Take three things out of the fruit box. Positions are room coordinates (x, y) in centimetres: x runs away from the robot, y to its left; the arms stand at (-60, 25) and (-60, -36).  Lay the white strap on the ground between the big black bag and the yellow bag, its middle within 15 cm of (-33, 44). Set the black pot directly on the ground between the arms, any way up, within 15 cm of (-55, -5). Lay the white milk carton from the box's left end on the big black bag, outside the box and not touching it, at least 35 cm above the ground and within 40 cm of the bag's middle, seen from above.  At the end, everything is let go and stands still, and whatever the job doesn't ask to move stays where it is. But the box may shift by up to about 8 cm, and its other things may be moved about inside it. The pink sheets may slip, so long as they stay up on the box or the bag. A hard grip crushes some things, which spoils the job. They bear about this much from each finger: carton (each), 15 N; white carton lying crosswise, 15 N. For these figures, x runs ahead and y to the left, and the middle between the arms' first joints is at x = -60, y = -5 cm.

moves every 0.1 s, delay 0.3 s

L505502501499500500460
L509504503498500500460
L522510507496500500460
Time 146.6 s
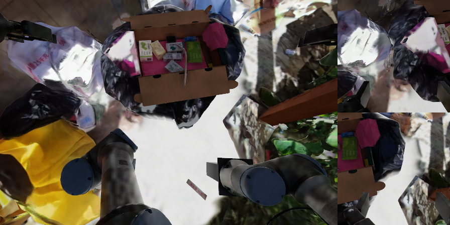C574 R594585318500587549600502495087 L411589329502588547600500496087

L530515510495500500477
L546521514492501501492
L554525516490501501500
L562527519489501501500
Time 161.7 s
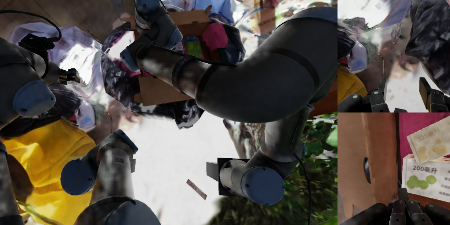C574 R465660396476589539507542409000 L402638322496597526599500516046

R500519506503499501500
R502517501
R502515500
R502509500
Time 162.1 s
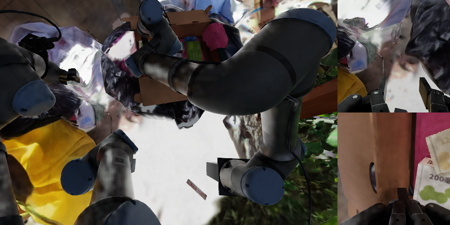C574 R463666401472584546509550414000 L402638322496597526599500516046

R501505500
R502502496499500499500
R502501492498500499500
R503501485496500499500
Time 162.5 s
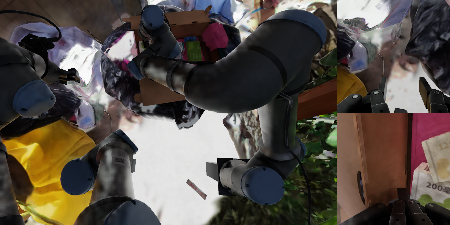C574 R463670401472584547509551414000 L402638322496597526599500516046

R503500480495500500500
R502499481495499500500
R502499484496499499500
R500500492496496499500
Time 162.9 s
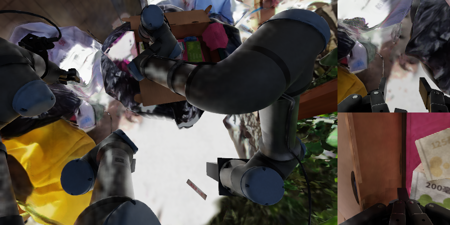C574 R464671398473585544509548413000 L402638322496597526599500516046

R500500496497493500500
R498500502496486501500
R499500504495482501500
R498500504494481500500
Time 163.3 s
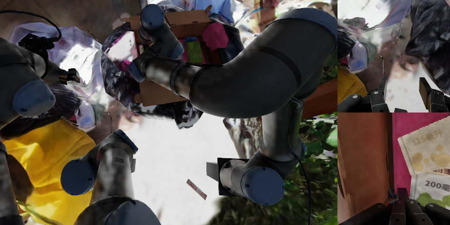C574 R464670393472588539512543411000 L402638322496597526599500516046

R499500503494482500500
R499501502495487500500
R500501502497491501500
R500501501499497500500
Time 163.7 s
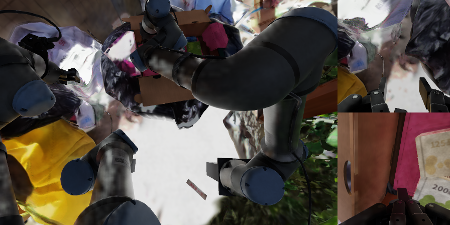C574 R463670394464590527531538413000 L402638322496597526599500516046

hold
hold
hold
hold
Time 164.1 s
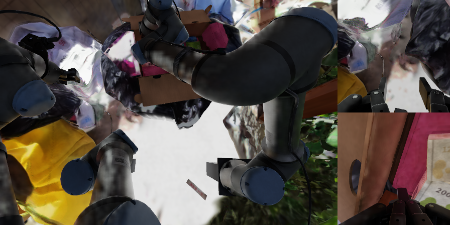C574 R463670395462590520539535415000 L402638322496597526599500516046

R499502500499497500500
R497504500499494500500
R496506501499491500500
R497506502500492500500
R499504502500495500500
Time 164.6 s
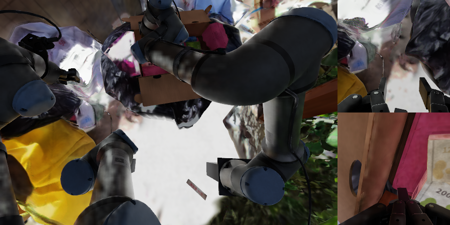C574 R463671395462590519541535416000 L402638322496597526599500516046

R500502501
R502500497
R502500493499500499500
R504499485497500498500
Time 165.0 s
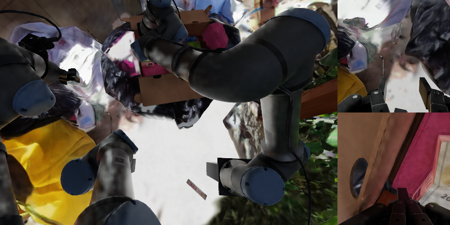C574 R461673395460590515548535419000 L402638322496597526599500516046

R504497480495499497500
R506496476495499497500
R505496475495499497500
R508497475495500497500
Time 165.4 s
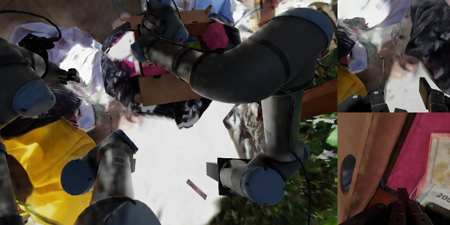C574 R462673392462591513549532419000 L402638322496597526599500516046

R510497476494500497500
R513497477494500497500
R513497478495499497500
R511498483496499497500
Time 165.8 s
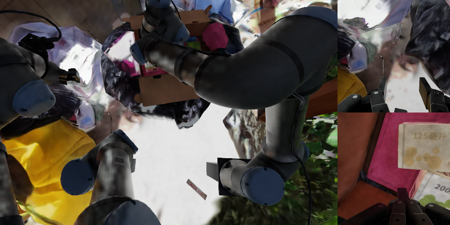C574 R465672383465594506551524417000 L402638322496597526599500516046

R507498488497499498500
R503493495
R501488499
R500479502501499500500
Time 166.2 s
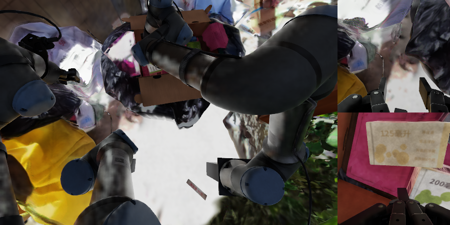C574 R469672376469595500552517416000 L402638322496597526599500516046

R501473503501498500500
R503476500503492499540
R504483497505487499540
R507492492508477498540
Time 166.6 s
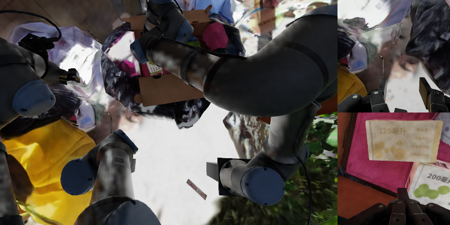C574 R469667376470595499553516417000 L402638322496597526599500516046

R509496488510471497540
R512498485513462496540
R513498483514459496539
R514498482515455496528
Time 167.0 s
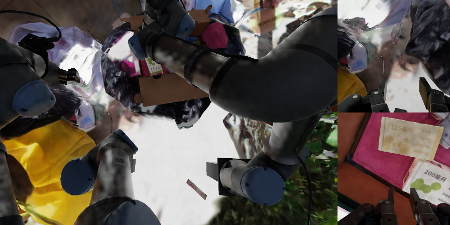C574 R471662375471596500565519426024 L402638322496597526599500516046

R514498481515455496516
R513498482515456496500
R512498483515458496500
R510498486512465496500
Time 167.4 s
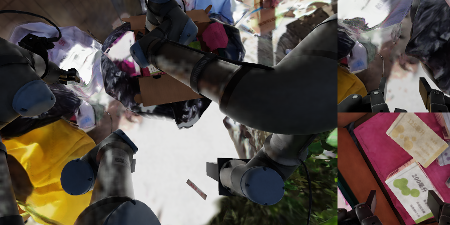C574 R476662368476597503595524479073 L402638322496597526599500516046

R509498488510471497500
R506498492507481498500
R505498494505487499500
R502499498502495500500
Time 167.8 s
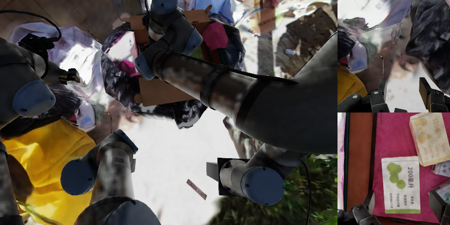C574 R480662362478597508593518531075 L402638322496597526599500516046

hold
hold
hold
hold
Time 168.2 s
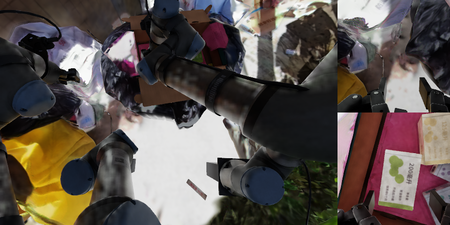C574 R481661360478597510588515546075 L402638322496597526599500516046

R500503500500502500500
R499507500500504500500
R496517501501508500500
R493525501501511500500
R492530502501510500500
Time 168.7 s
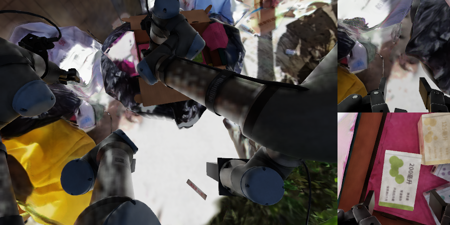C574 R481662360478597510588516544075 L402638322496597526599500516046

R493529503500507500500
R495524503
R496518502
R498510500
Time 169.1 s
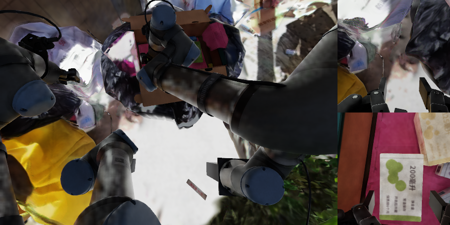C574 R479670361479597514593515534075 L402638322496597526599500516046

R498505500
R499501500501499500486
R499501500501499500486
R499500500500500500486
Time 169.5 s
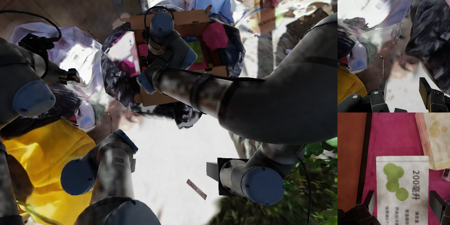C574 R478676362479597514593515532075 L402638322496597526599500516046

hold
R499495500
R500491500
R500476500
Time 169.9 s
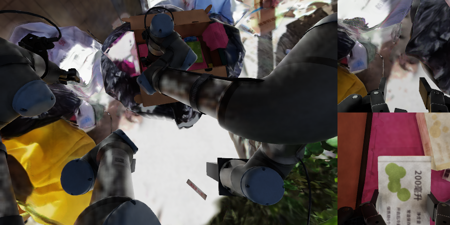C574 R478676362479597514593515532061 L402638322496597526599500516046

R500465501
R505453503
R511450505
R520454507
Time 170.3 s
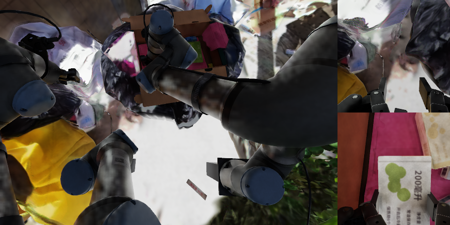C574 R478672362480597514594515532061 L402638322496597526599500516046

R523463509
R520477507
R514485506
R507494502
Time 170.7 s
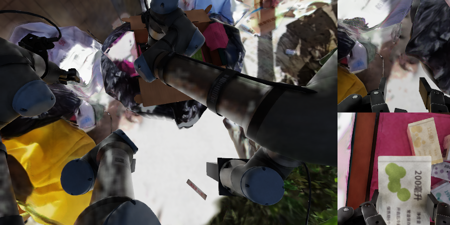C574 R483655363480597514593515532061 L402638322496597526599500516046

R503496502
hold
hold
hold
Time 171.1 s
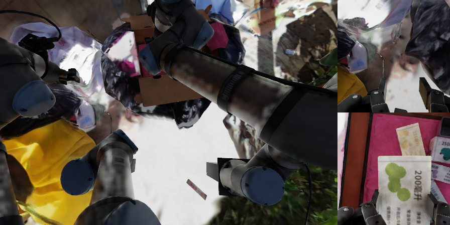C574 R487651365479597514593515532061 L402638322496597526599500516046

hold
R505499502
R510499504501500501500
R524499509502500502500
R535500512502501503500
R552499518502502504500
R560499521502502505500
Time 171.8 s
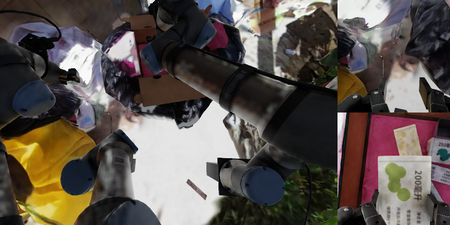C574 R490650366479597515593516532061 L402638322496597526599500516046

R567499524502502506500
R568499523503502506500
R569499524503502506500
R569499524503502506500
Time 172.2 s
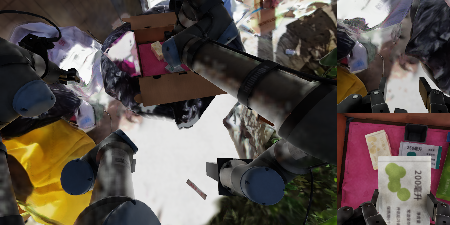C574 R508650373474595518593520531061 L402638322496597526599500516046

R568499524502502506500
R568499524503502506500
R568499525503502506500
R569500525503502506500
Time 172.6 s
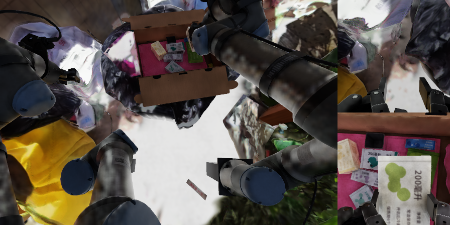C574 R533649382467592522592526529061 L402638322496597526599500516046

R568500525502502506500
R569500524502502506500
R566500524502502506500
R565501523503502505500
